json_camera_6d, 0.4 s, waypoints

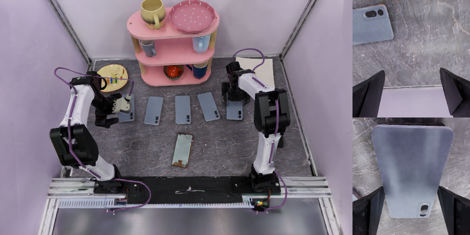R 299 -74 1098, 20 21 96, 98 -1 -20, 80. L -299 -2 967, 30 44 85, 0 89 -46, 85. Camera 989, -4 -46 -89
{"right": {"position": [0.299, -0.074, 1.098], "rotation": [0.035, -0.977, 0.211, 0.980, -0.008, -0.200], "gripper": 0.080}, "left": {"position": [-0.299, -0.002, 0.967], "rotation": [0.953, -0.142, -0.267, 0.002, 0.886, -0.463], "gripper": 0.085}}

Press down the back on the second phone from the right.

{"right": {"position": [0.302, -0.067, 1.104], "rotation": [0.030, -0.971, 0.237, 0.982, -0.016, -0.189], "gripper": 0.068}, "left": {"position": [-0.299, -0.002, 0.967], "rotation": [0.953, -0.142, -0.267, 0.002, 0.886, -0.463], "gripper": 0.085}}
